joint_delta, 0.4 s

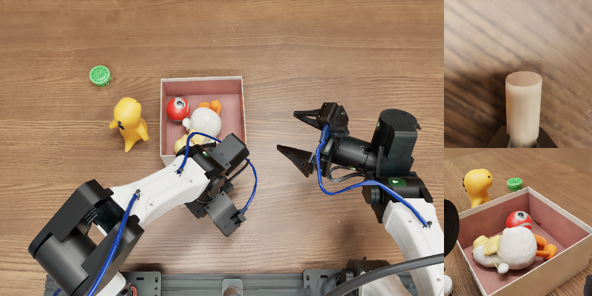R joints -1 65 31 0 -60 -25, 285 -111 205, 44 85 -28, 87 -48 -8, 77. L joints -44 99 53 -44 3 95, 187 53 20, -5 -4 -100, -65 76 1, 14. Camera 29 33 895, 31 -1 -95, -1 -100 1

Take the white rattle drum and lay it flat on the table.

R485483464526505425501 L498500489511503502493
